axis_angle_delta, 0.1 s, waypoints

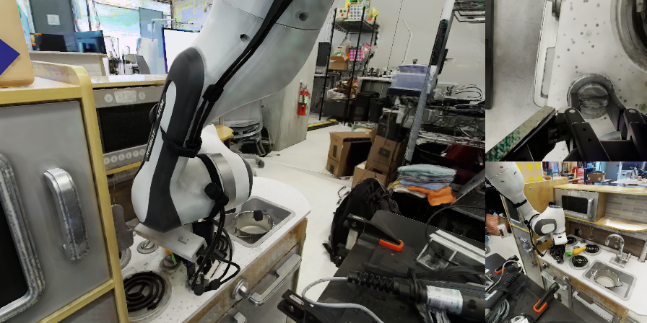R 598 96 86, 0 0 -100, 98 19 0, 34. Camera 231 397 542, 60 -72 -36, -76 -65 4

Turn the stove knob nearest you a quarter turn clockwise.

position: -0.1 0.2 0.0; rotation: 0.21 0.50 -0.84 0.5; gripper: 5.8
